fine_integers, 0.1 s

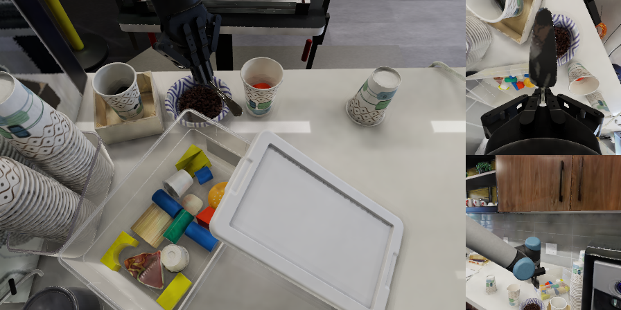R 484 -37 182, 40 25 -88, -71 69 -12, 7. Camera 848 20 579, -45 -1 -89, 0 100 -1
48368,-3688,18246,-10674,24334,960,723

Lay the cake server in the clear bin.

51033,-5390,18172,-8366,25739,601,0
